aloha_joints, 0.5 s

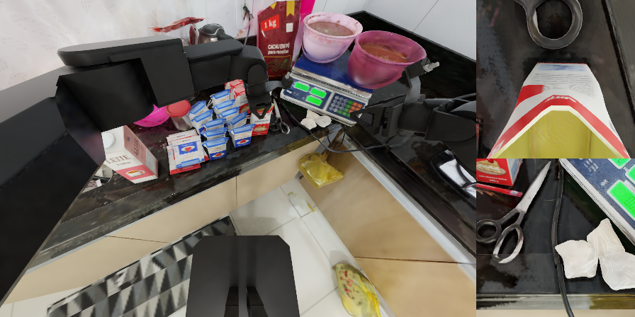R joints -5 60 10 -118 -62 -4 45, 526 -299 206, 74 37 -57, 44 -90 -2, 51. L joints 73 -6 -88 55 71 -31 -66, 636 -54 105, 3 -22 -98, -99 -14 0, 44. Torso joints 13. Base. Camera 218 25 503, 50 0 -87, -1 -100 0
[1.282, -0.102, -1.542, 0.965, 1.232, -0.542, -1.159, 0.44, -0.089, 1.048, 0.178, -2.062, -1.078, -0.064, 0.782, 0.51, 0.013, 0.000, 0.000, 0.000]

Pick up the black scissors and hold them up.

[1.382, -0.123, -1.488, 1.066, 1.367, -0.493, -1.315, 0.41, -0.089, 1.048, 0.178, -2.062, -1.078, -0.064, 0.782, 0.52, 0.013, 0.000, 0.000, 0.000]
